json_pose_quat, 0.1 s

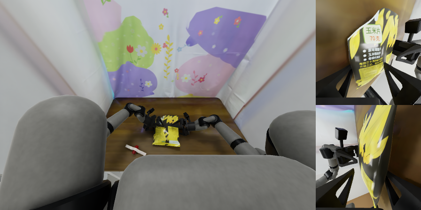R 416 -54 47, 8 93 -34, -3 -34 -94, 73. L 422 52 44, -6 -69 -72, -5 -72 70, 79. Base. Camera 67 61 638, 69 -1 -72, 0 -100 1
{"right": {"position": [0.416, -0.054, 0.047], "rotation": [0.572, -0.819, 0.038, -0.025], "gripper": 0.073}, "left": {"position": [0.422, 0.052, 0.044], "rotation": [0.375, 0.926, -0.036, -0.020], "gripper": 0.079}, "base": [0.000, 0.000, 0.000]}

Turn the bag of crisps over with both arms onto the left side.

{"right": {"position": [0.417, -0.043, 0.047], "rotation": [0.575, -0.817, 0.038, -0.025], "gripper": 0.068}, "left": {"position": [0.417, 0.044, 0.043], "rotation": [0.378, 0.924, -0.039, -0.026]}}
